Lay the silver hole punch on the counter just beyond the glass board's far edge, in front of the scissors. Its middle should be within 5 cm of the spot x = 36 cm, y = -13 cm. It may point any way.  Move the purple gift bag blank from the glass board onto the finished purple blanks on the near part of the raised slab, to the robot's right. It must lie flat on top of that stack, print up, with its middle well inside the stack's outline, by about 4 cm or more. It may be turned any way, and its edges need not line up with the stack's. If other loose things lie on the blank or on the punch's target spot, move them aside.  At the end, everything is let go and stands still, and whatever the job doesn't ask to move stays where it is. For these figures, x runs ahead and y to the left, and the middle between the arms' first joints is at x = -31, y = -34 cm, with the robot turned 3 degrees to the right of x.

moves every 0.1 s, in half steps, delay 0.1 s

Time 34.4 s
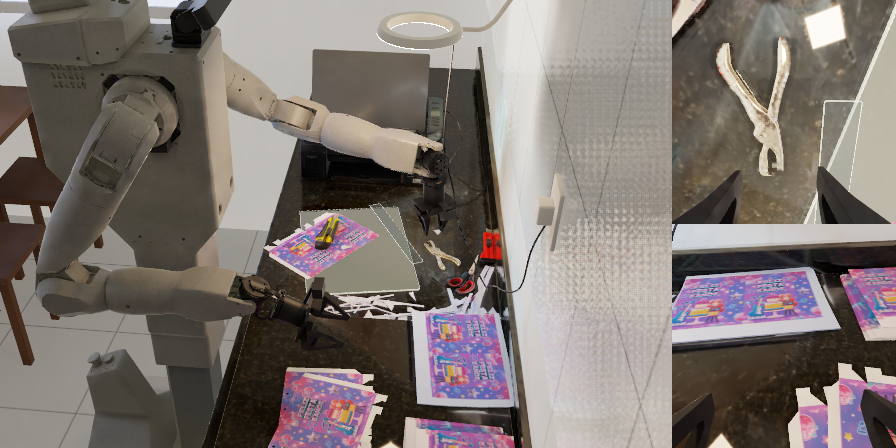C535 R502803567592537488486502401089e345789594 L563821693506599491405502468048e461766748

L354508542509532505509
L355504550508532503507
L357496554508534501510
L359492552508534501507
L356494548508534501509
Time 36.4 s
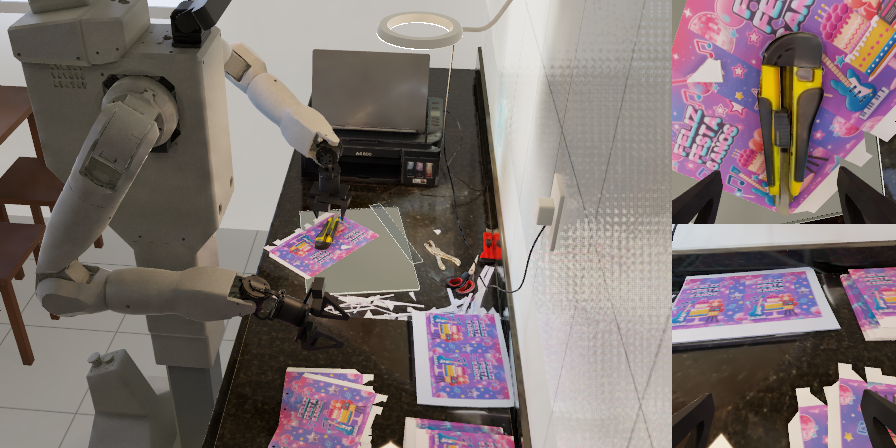C535 R502803567592537488486502401089e345789594 L493826713500600501403500523071e421745788

hold
L498514502
L496530502
L494546501
L494556503500496500500
L498544500
L498534500
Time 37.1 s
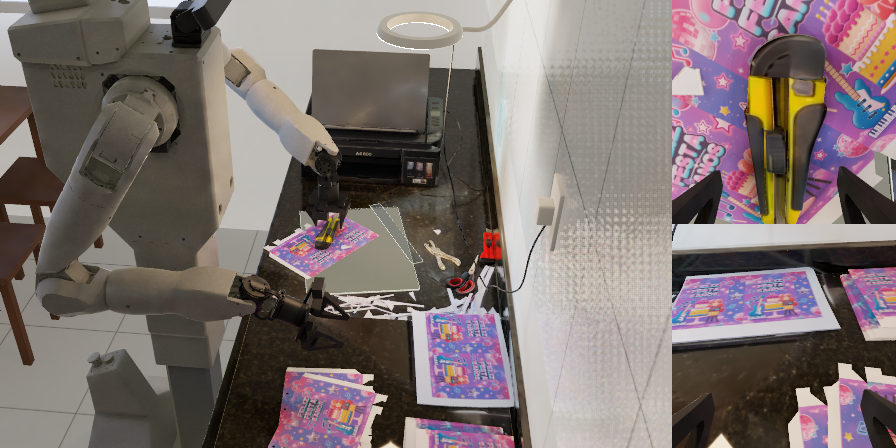C535 R502803567592537488486502401089e345789594 L492836713500600501403500522071e420748787

L502524500
L502522500
L502512502500500500460
L500506500500500500460
L502500500500500500460
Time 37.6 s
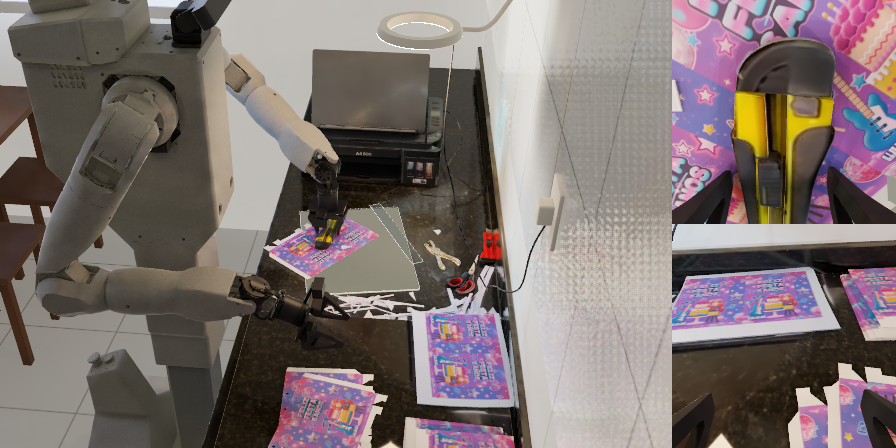C535 R502803567592537488486502401089e345789594 L492840713500600501403499522045e419750785

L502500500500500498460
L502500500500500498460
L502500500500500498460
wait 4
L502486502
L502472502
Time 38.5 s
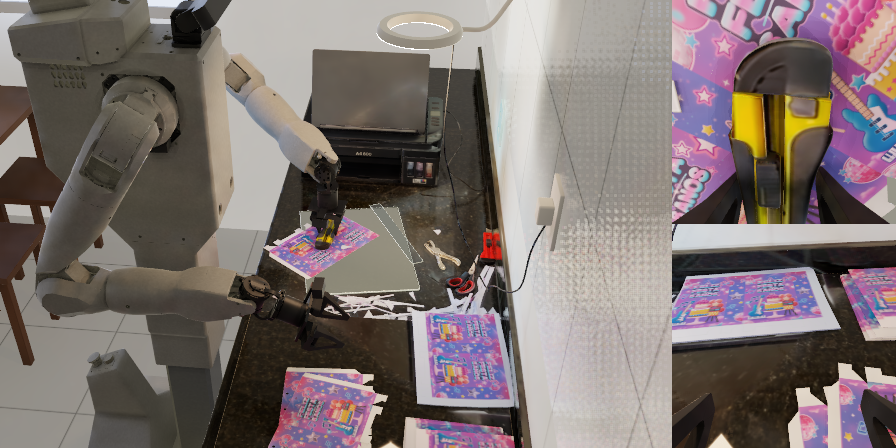C535 R502803567592537488486502401089e345789594 L492840713500600501403500523045e420750786

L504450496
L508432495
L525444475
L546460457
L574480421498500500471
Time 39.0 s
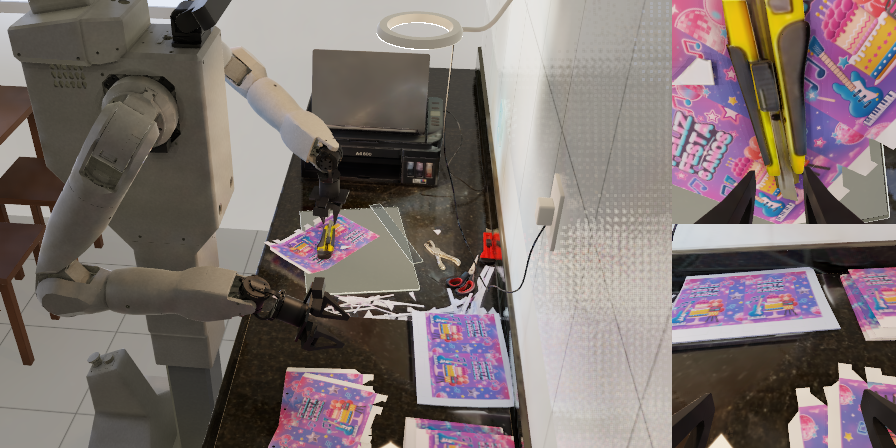C535 R502803567592537488486502401089e345789594 L496828710501600502403501523009e424749785

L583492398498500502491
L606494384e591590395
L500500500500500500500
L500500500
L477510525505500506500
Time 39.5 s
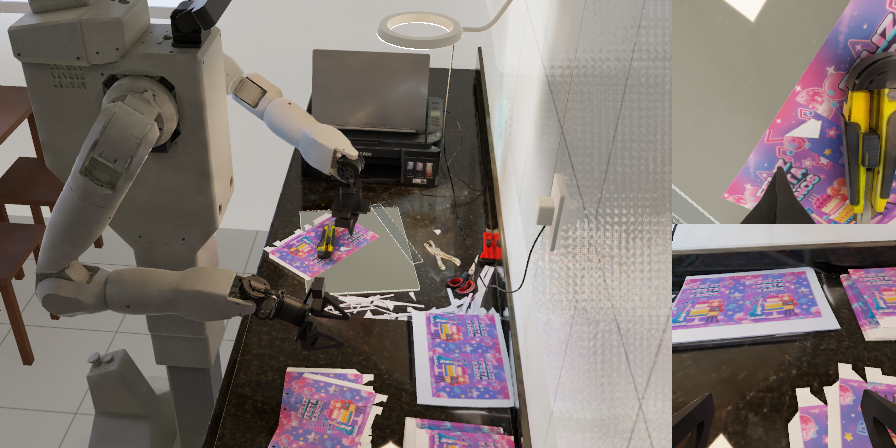C535 R502803567592537488486502401089e345789594 L506827698501600501403501523000e433761774

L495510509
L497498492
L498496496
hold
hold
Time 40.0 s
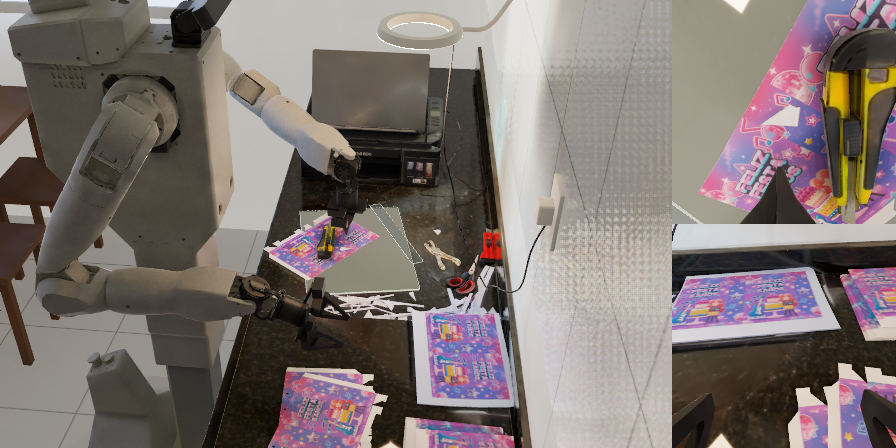C535 R502803567592537488486502401089e345789594 L505829699500600502403499523000e431759776

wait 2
L488500501500498502540
L478502500500494502540
L462506500498490500540
L448510500498486500540
L438514503498486502532
L440512501498488502519
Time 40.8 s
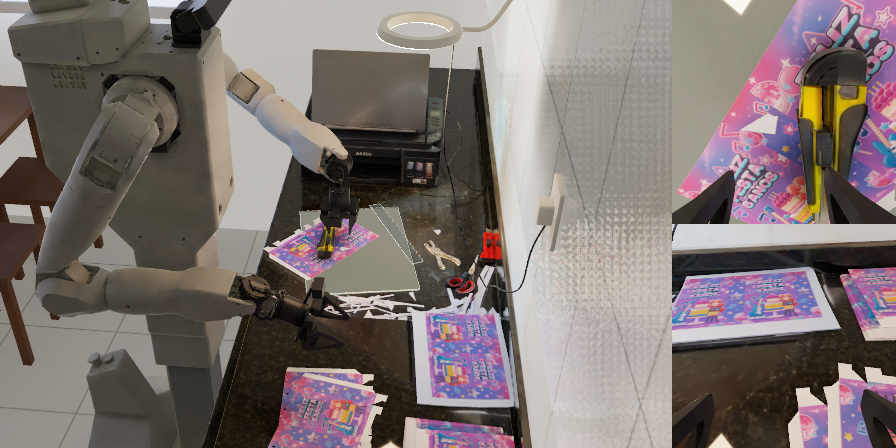C535 R502803567592537488486502401089e345789594 L497830698500600500401500514069e426759778

L454508501500490502505
L466506502500492502500e464512498
L484504502e473514495
L490506501
L485510494
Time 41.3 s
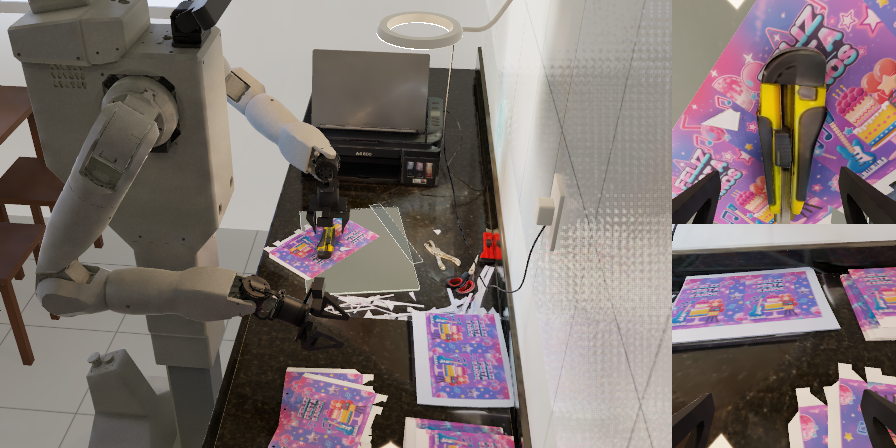C535 R502803567592537488486502401089e345789594 L491830699500600501400500509073e420759779

L496502498
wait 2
L500512500
L500522500500502500500
L498530498
L496536500500504500500e480526482
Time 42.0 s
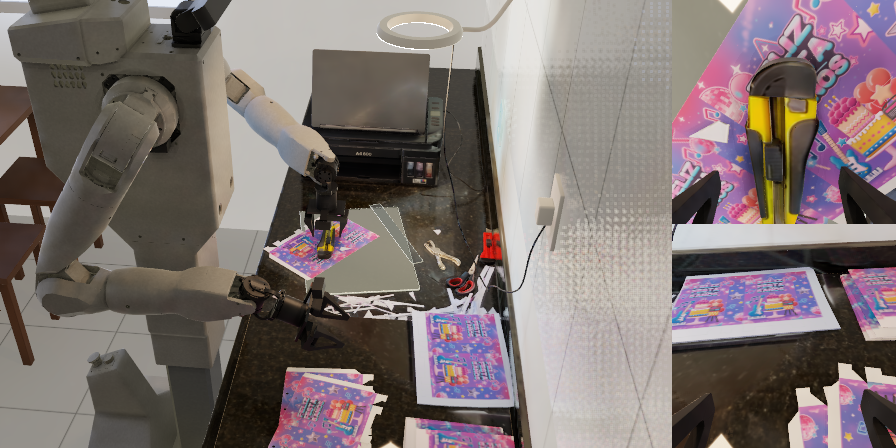C535 R502803567592537488486502401089e345789594 L491833699500600500400500509073e419761778

L496532500e478528480
L494530497
L491526495
L498520498
L502512500500500500460
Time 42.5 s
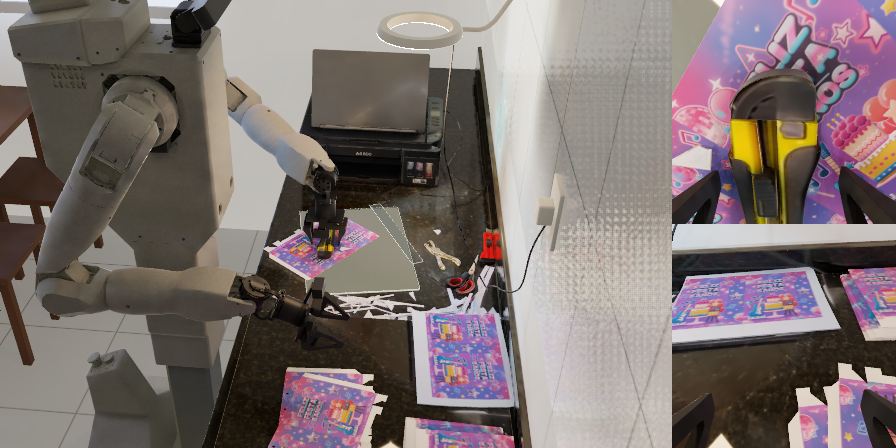C535 R502803567592537488486502401089e345789594 L490839699499600500401499510073e416765775

L500506500500500500460e489510491
L500504500500500500460e489508493
L496504498500500500460
L496502500500502500460
L498502500500502500460
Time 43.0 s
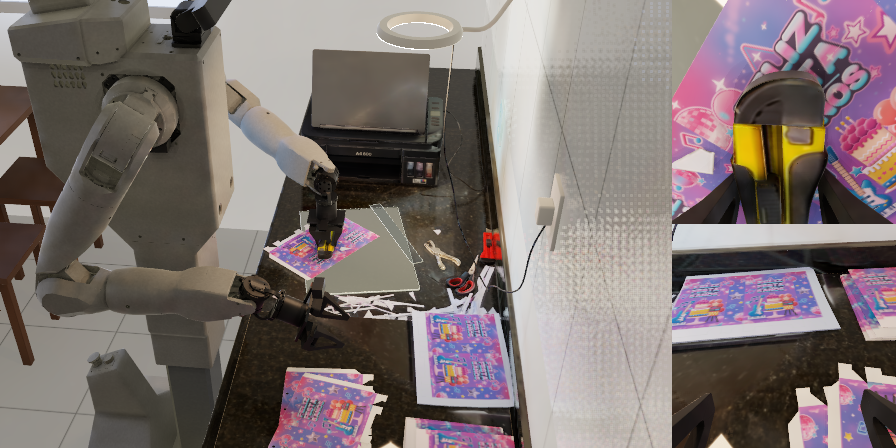C535 R502803567592537488486502401089e345789594 L491840699500600500401500510047e415766774

hold
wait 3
L498488500
L498472500
L506452497
L517438494e512494503
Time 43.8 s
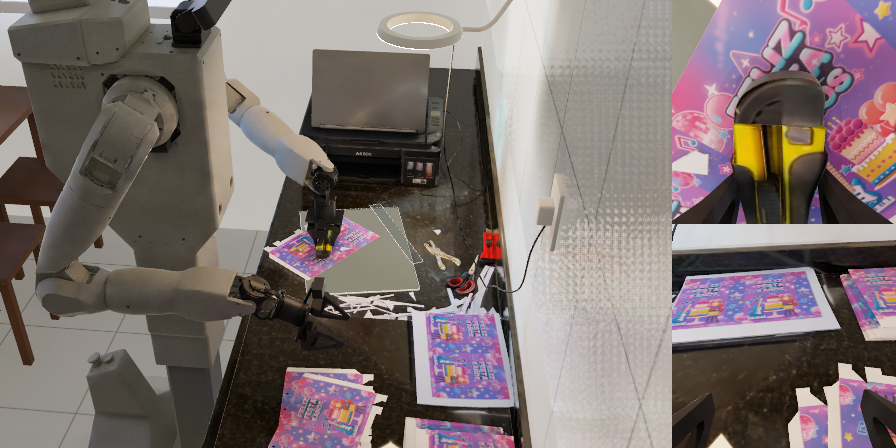C535 R502803567592537488486502401089e345789594 L488837698498600500401498512047e417766773

L550446476500500496490e536514480
L574464458499502494490
L599482427498506496490
L621486414500508496490
L635486409500508496490e618540404
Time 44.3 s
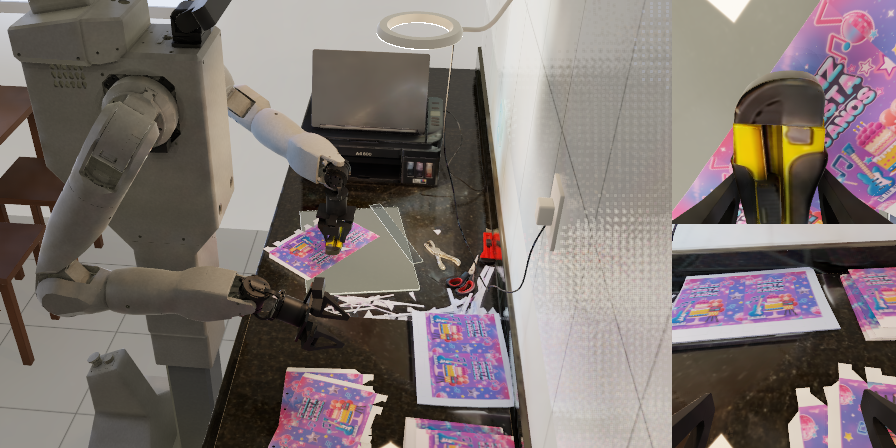C535 R502803567592537488486502401089e345789594 L501831689497600501401497516047e428770766

L644484402498508496490e627530397
L633486409497508494490e616518407
L622488418499508494490e607510416
L594504439500504496490e577506435
L564520461e547504455
